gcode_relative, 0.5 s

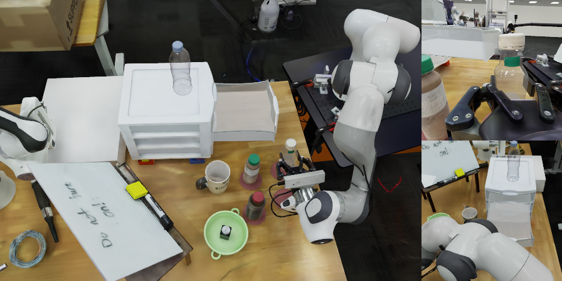R 415 235 127, -16 -98 -13, -99 15 4, 55. Camera 888 728 1255, -16 -49 -86, -95 32 0

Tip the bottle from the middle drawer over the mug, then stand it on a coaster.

G91 G1 X-0.1 Y0.1 Z-17.2 A0.2 B-0.3 C0.0 S14.1
